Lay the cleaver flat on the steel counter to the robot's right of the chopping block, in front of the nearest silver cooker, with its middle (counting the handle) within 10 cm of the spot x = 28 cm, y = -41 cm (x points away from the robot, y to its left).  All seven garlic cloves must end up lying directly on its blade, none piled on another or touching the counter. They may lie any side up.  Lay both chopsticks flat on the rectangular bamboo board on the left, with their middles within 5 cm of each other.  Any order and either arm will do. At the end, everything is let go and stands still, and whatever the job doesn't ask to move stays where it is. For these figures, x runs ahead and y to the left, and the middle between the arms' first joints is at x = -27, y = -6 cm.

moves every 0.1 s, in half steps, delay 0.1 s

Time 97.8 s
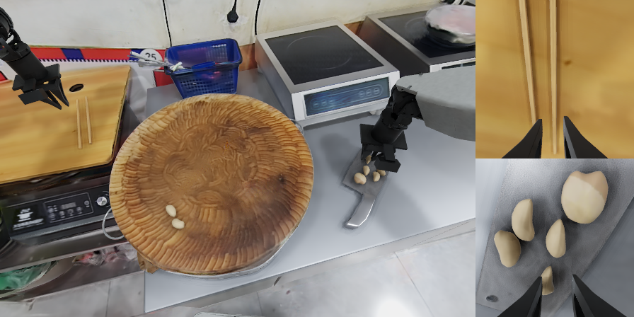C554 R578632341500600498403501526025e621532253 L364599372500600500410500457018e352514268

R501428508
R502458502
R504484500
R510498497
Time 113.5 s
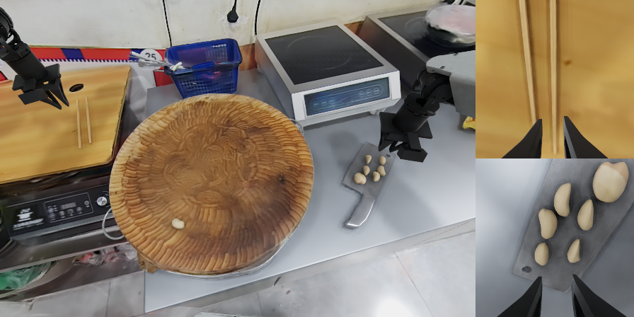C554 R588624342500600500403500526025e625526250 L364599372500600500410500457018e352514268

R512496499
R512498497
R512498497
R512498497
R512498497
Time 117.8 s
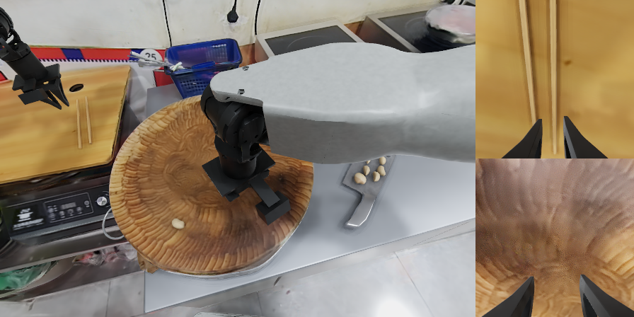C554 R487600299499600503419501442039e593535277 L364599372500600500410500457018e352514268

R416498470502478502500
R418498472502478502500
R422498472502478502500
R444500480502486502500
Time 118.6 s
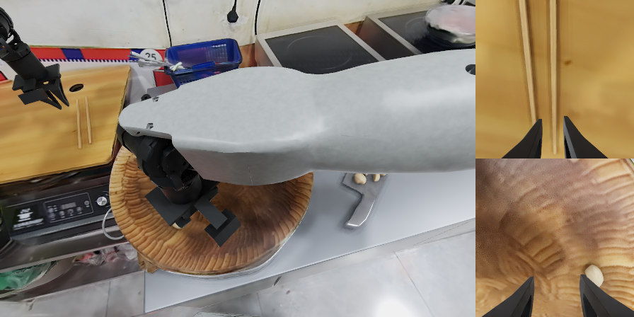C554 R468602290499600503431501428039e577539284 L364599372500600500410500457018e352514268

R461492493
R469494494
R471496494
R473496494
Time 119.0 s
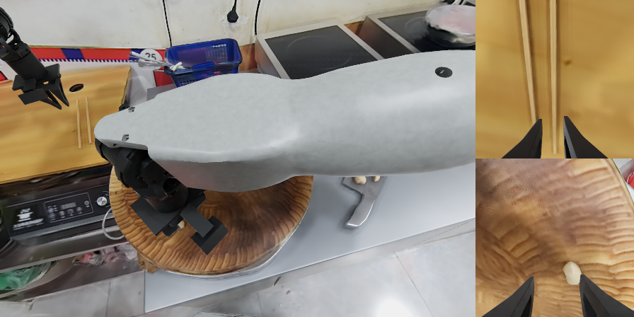C554 R462601288498600503433501426039e572539285 L364599372500600500410500457018e352514268

R475498494
R475498494
R475496494
R482496495e481494509
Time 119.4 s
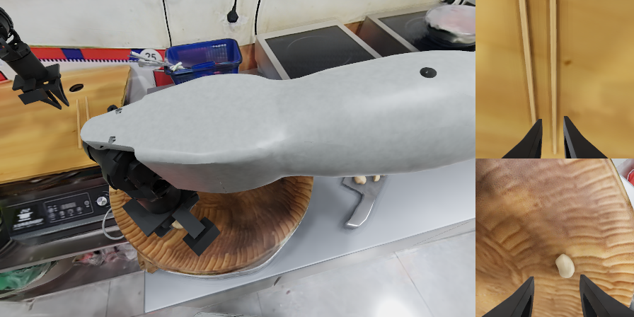C554 R460601288498600504433501426039e570539286 L364599372500600500410500457018e352514268

R486496495
R490496499
R488494501
R488496499
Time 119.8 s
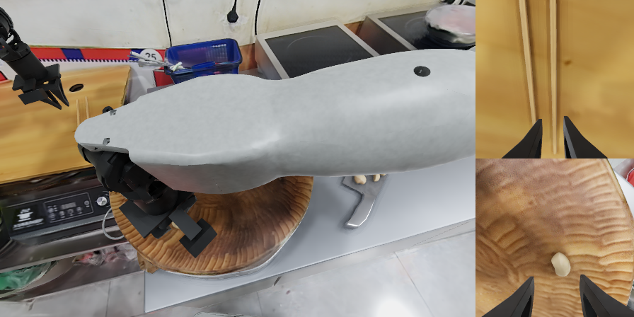C554 R459601287498600504433501426039e569539287 L364599372500600500410500457018e352514268

R488496499
R492496499
R496498500
hold
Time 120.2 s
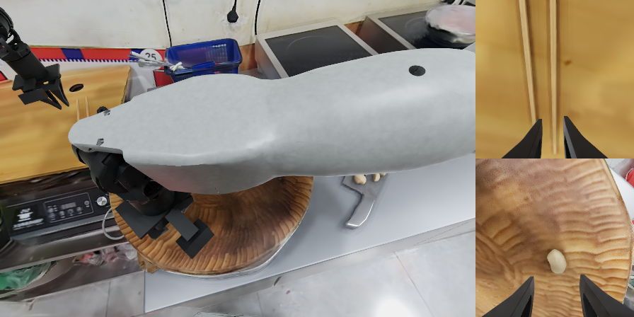C554 R458601287497600504433501426039e568539287 L364599372500600500410500457018e352514268

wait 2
R498510500
R498518500
R500534498
R502546494
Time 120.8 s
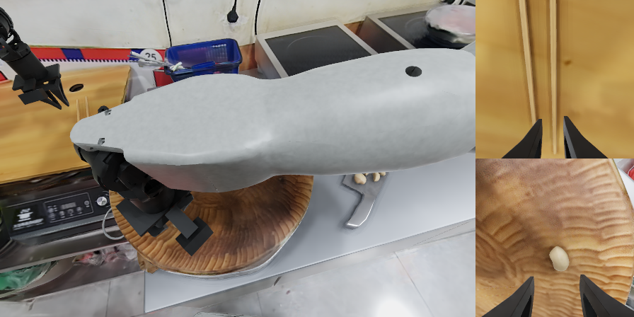C554 R458602288497600505433501426039e568539287 L364599372500600500410500457018e352514268

R501542490
R501528490
R500514494500500498492
R498508498500500498492
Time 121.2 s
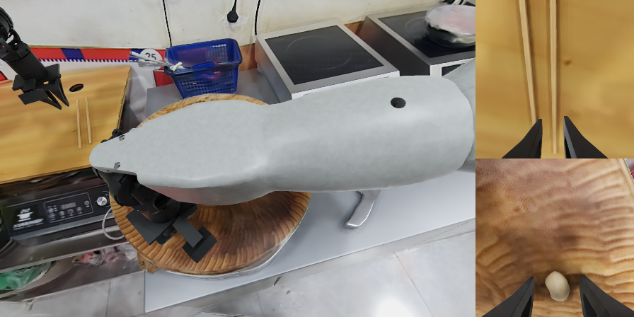C554 R458609287498600504433501426037e567543285 L364599372500600500410500457018e352514268

R498506498500498500471e497516490
R500504498500498500476e501516488
R501508492498500500489
R504506496498500498495
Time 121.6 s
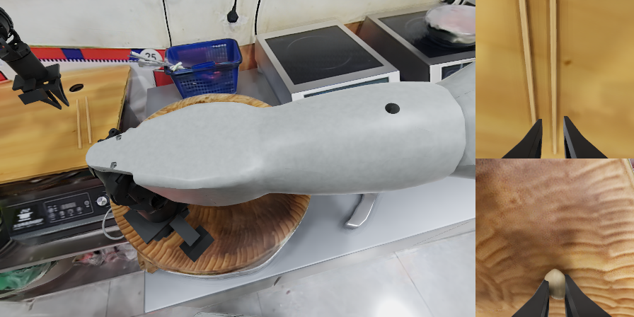C554 R457609287497600504433501426013e567544284 L364599372500600500410500457018e352514268

R506490500498500498495
R504474502500500500495
R502462498
R504452502
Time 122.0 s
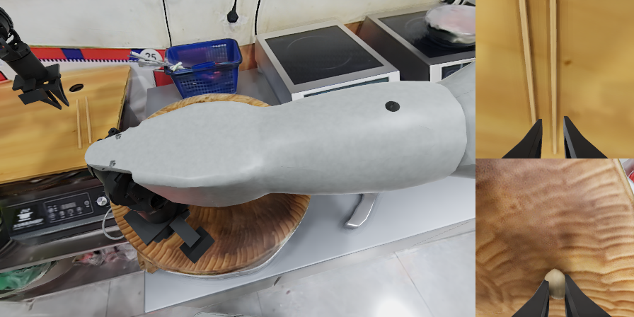C554 R458607286498600503434501425013e567543284 L364599372500600500410500457018e352514268

R504468506
R504488506
R504500502
R506502500
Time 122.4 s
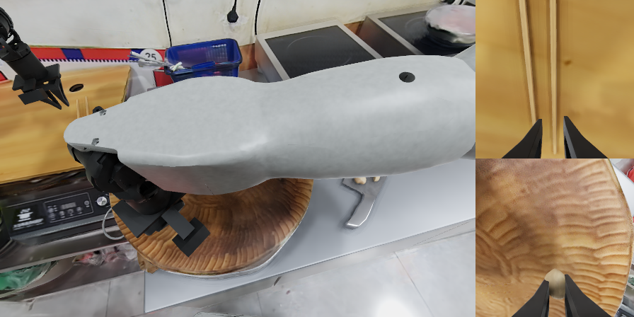C554 R457601288497600504434501425013e567540286 L364599372500600500410500457018e352514268

R504502500
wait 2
R510500503500504498490
R521500509500506498490
R542500521500514500490
R558500530500520500490
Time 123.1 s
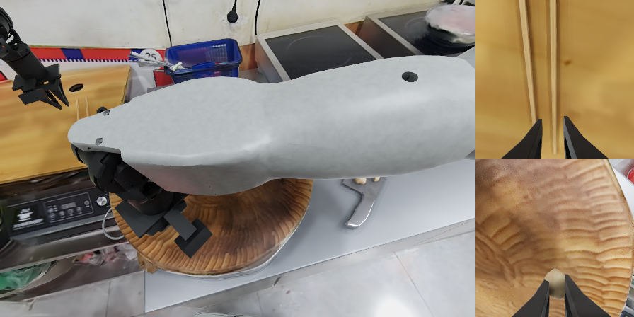C554 R459601288498600504432502427012e569540286 L364599372500600500410500457018e352514268

R573504535498522498490
R573500537498524500490
R573498535500524500490
R573498535500524500490
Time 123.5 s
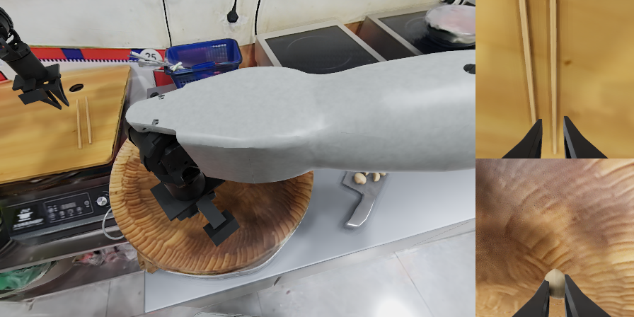C554 R473602295500600504420502440012e581538282 L364599372500600500410500457018e352514268

R573500533500522500490
R571500535498522500490
R573500535498524500490
R573498535500524500490
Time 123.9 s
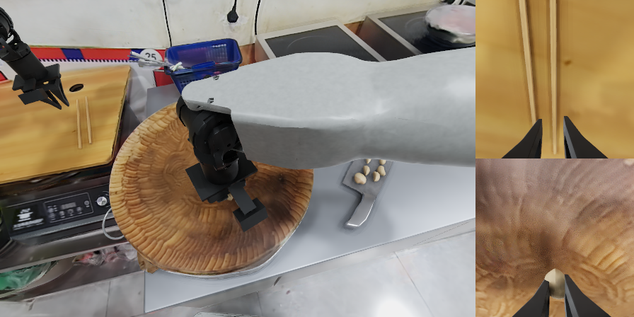C554 R486602301500600503412501453012e592536277 L364599372500600500410500457018e352514268

R573498537500524500490
R573500535500524500490
R571500535500524500490e546496465
R573500535498524500490e544496465
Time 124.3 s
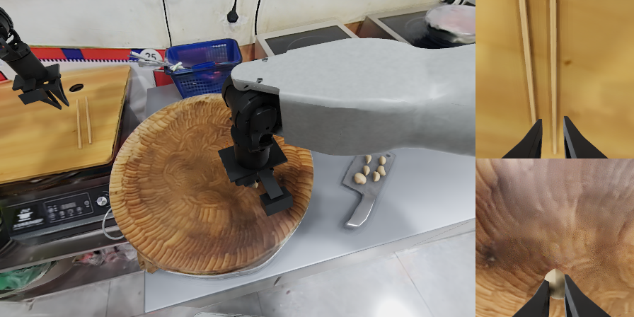C554 R498601307500600503406501465012e600534273 L364599372500600500410500457018e352514268

R572504531498524500490
R577506533498524498490
R574504531498524498490
R573502533498524500490
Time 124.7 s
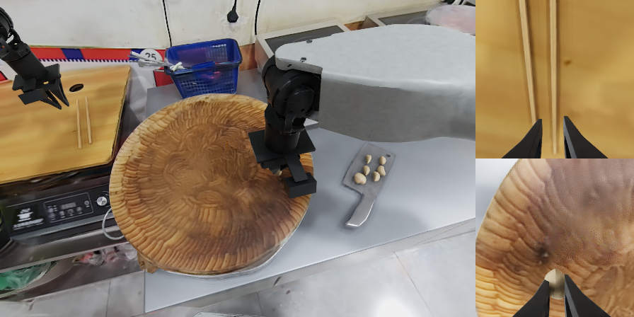C554 R513601314501600502402501483012e609532266 L364599372500600500410500457018e352514268

R573498535500524500490
R575500535500524500490
R575502535500524500490
R573500535500524500490
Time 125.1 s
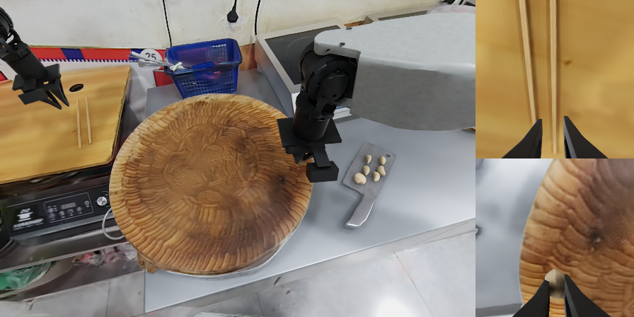C554 R524601319501600501400501496012e614530262 L364599372500600500410500457018e352514268

R573504535500524500490
R573508535500524500490
R575512533498524500490
R572516531498524500490
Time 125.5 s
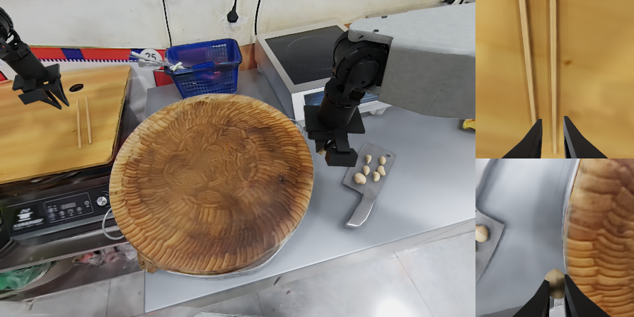C554 R539602327501600501401501514012e619528258 L364599372500600500410500457018e352514268

R570522531500524500490e512510477
R568526531500524500490e508514477
R568536525498524500490
R568540523498524498490
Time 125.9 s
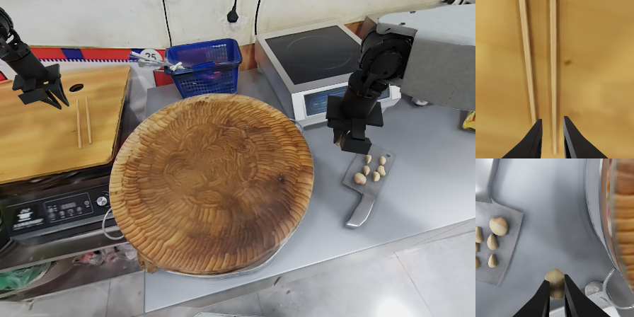C554 R549604334500600501404499528012e621528255 L364599372500600500410500457018e352514268

R566540525498524500490
R562538528498522500490
R564540525498514500490
R562538528500508500490
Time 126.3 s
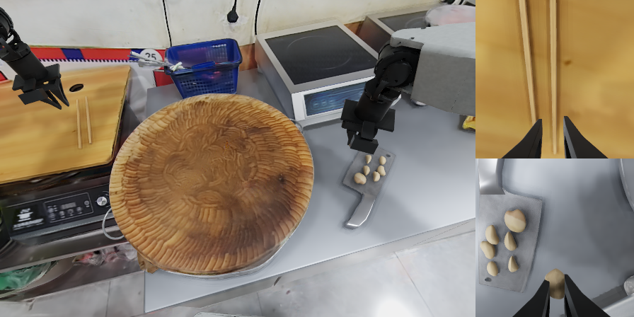C554 R563614339500600499410501544012e622530253 L364599372500600500410500457018e352514268

R560536528
R560538528
R556538528
R556540528
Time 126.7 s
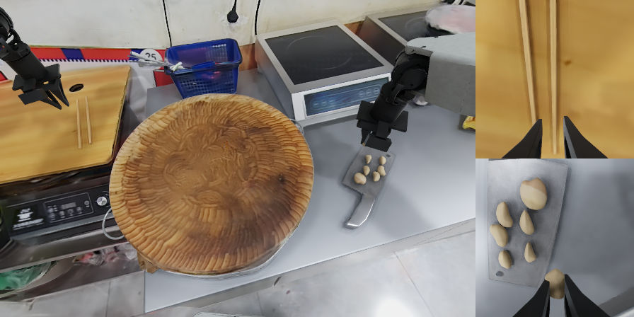C554 R577620345500600500411500546012e621531253 L364599372500600500410500457018e352514268

R546540529
R538540527
R528542522
R521544517
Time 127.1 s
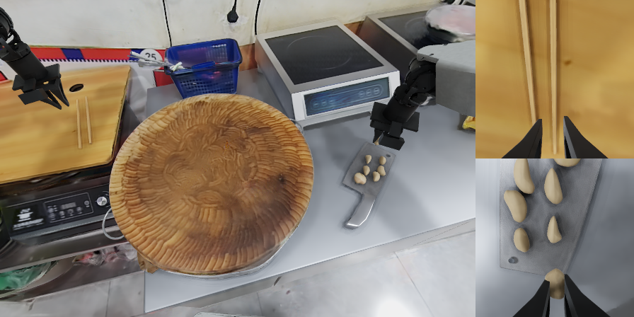C554 R588627350500600500411500546011e619533254 L364599372500600500410500457018e352514268

R509544509
R496544506
R488536503
R486530501
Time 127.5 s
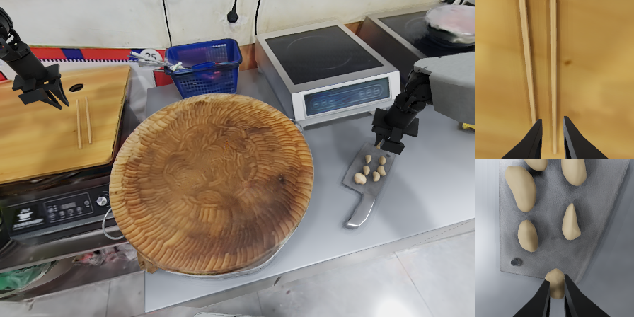C554 R591634352500600500412500547011e617535256 L364599372500600500410500457018e352514268

R486520501
R488514503
R488508503500498500518
R488506503500498500518
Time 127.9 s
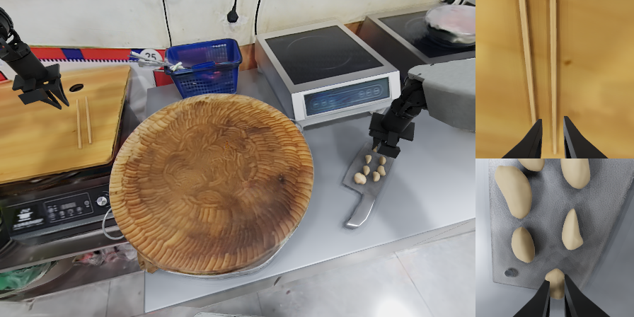C554 R591637352500600500411500547012e615536256 L364599372500600500410500457018e352514268

R488504501500498502515e499490510
R488504501e499488512
R490490505
R493476509
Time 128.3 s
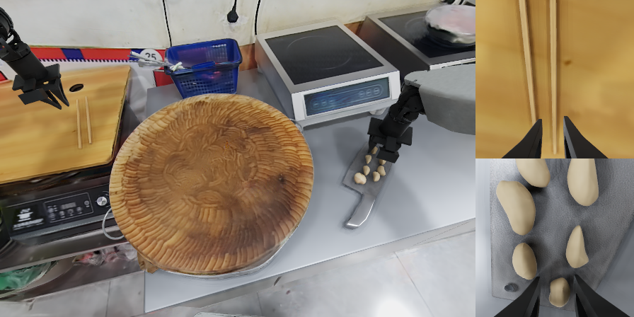C554 R590639350501600498411501545028e615535257 L364599372500600500410500457018e352514268

R494458500
R494440496
R501422484
R508414471
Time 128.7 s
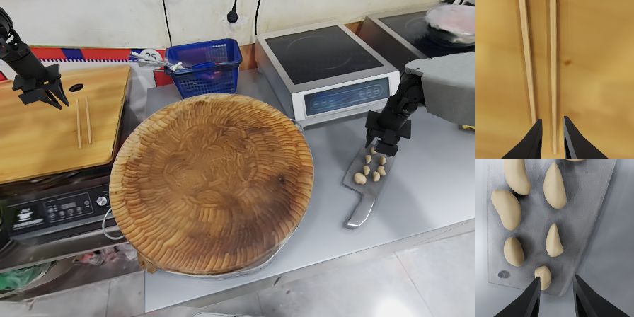C554 R586629349500600498410501544028e619532255 L364599372500600500410500457018e352514268

R505418460
R501422456
R497424454
R495422456
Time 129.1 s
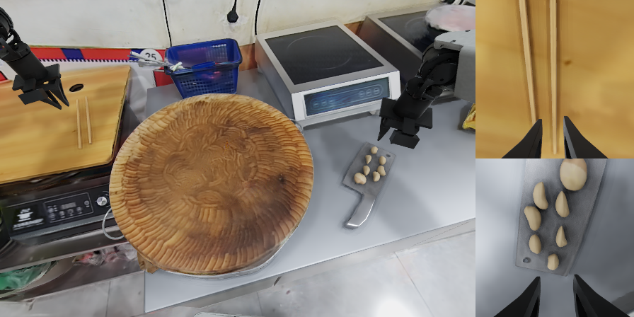C554 R584613341500600498410501544028e627524249 L364599372500600500410500457018e352514268

R499434464
R502446470
R505472482
R505492492
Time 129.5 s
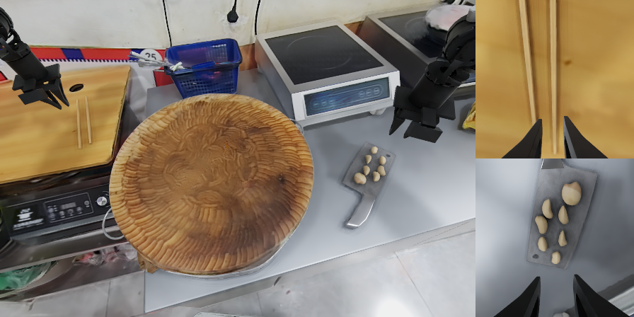C554 R583603336500600499410500544028e631520244 L364599372500600500410500457018e352514268

R504502496
R504502496
R504502496
R504502496
R504498500
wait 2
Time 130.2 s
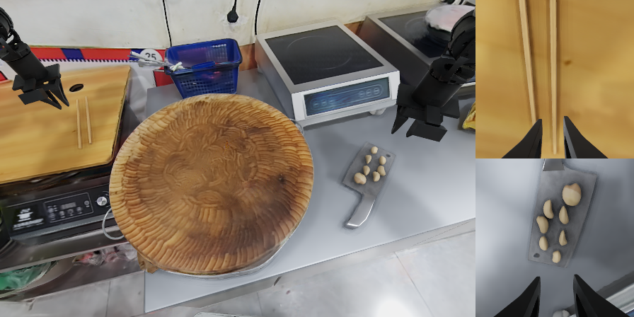C554 R583602336500600500410500545028e632519243 L364599372500600500410500457018e352514268

hold
hold
hold
hold
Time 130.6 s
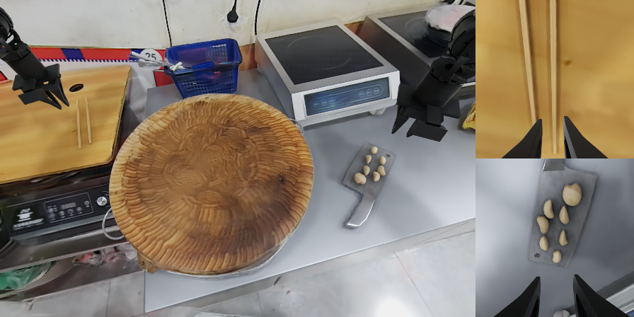C554 R584602336500600499410500545028e632519243 L364599372500600500410500457018e352514268

hold
hold
hold
hold
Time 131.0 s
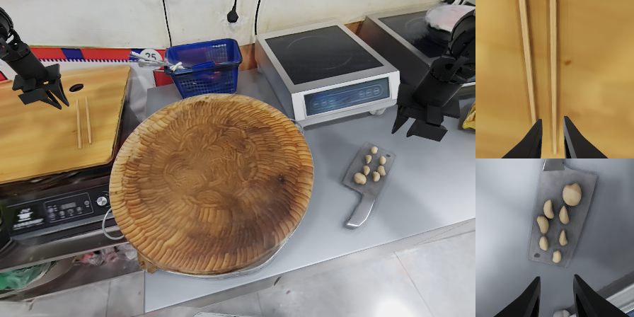C554 R584602336500600499410500545028e632519243 L364599372500600500410500457018e352514268

hold
hold
hold
hold
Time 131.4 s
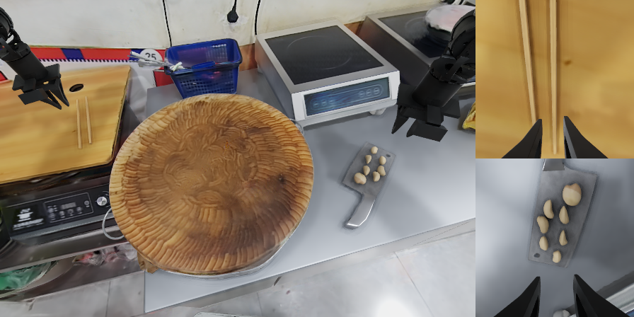C554 R584602336500600499410500545028e632519243 L364599372500600500410500457018e352514268

done
